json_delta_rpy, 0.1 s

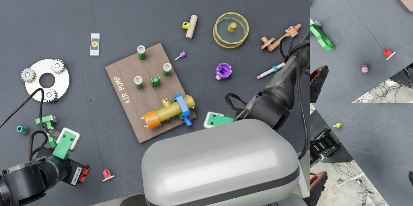R 170 -134 173, -11 9 -99, 80 -58 -14, 91. L 227 277 184, 17 -16 -97, -63 -78 1, 91. Camera 166 75 1037, 17 -5 -98, -26 -96 0

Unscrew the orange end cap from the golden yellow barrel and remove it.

{"left": {"position": {"x": 0.3, "y": -0.5, "z": -0.3}, "rotation": {"roll": 0.1, "pitch": 0.0, "yaw": -0.2}}}
